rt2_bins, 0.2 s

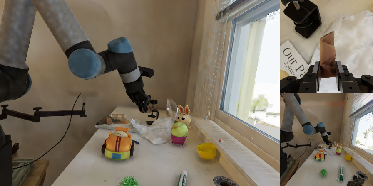R 531 136 107, 46 33 -83, 48 -87 -8, 19. Camera 327 -557 267, 26 96 -13, 97 -25 9

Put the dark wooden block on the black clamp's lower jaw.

0 123 147 127 122 120 143 255
